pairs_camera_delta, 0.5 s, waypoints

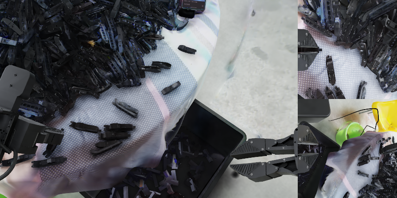R 180 124 567, -66 25 71, 16 -87 46, 19. L -219 82 658, 13 15 98, 93 32 -17, 10. Camera 650, 0 -47 -89

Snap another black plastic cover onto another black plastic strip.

R: position x=+0 y=+0 z=+0 grip=+1 | L: position x=-2 y=-2 z=-7 rotation rx=+0.9 ry=+0.5 rz=+0.1 grip=-10
